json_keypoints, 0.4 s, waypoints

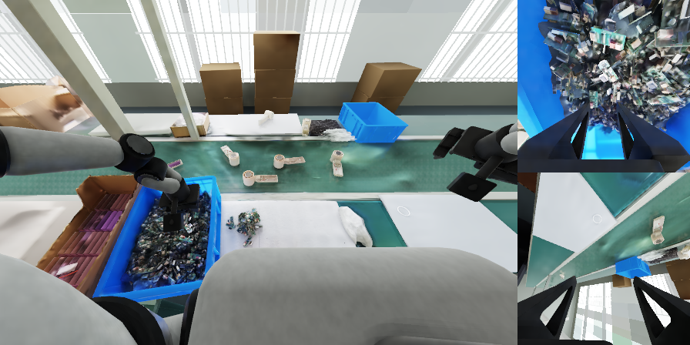R 337 -429 298, 42 -41 -81, 71 71 0, 89. L 330 286 100, 1 0 -100, -17 99 0, 41. Base. Camera 64 61 553, 69 0 -72, 0 -100 0
{"right": {"points": [287.6, -380.1, 395.5, 299.0, -467.8, 297.8, 375.8, -390.6, 298.1]}, "left": {"points": [329.3, 286.3, 219.8, 324.7, 316.2, 99.7, 335.2, 255.9, 99.8]}, "base": [0.0, 0.0, 0.000]}

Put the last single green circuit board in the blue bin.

{"right": {"points": [286.7, -380.8, 395.0, 299.3, -468.0, 297.0, 375.5, -390.2, 298.1]}, "left": {"points": [330.6, 257.4, 271.8, 327.6, 289.4, 152.1, 326.8, 227.3, 151.6]}}
